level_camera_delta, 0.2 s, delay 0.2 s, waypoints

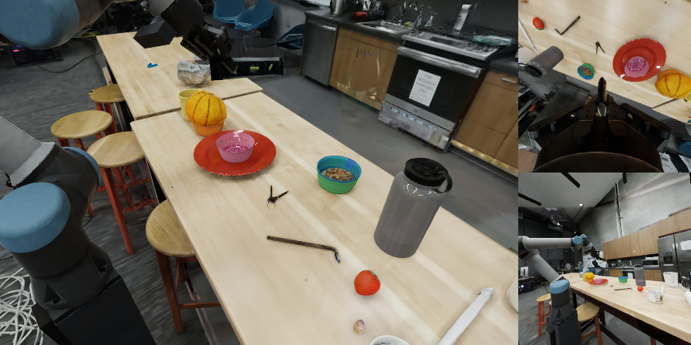R -69 186 611, 55 78 30, -71 24 67, 15. Camera 522, 0 61 79, 100 0 0

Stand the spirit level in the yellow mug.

R498491506499499499485
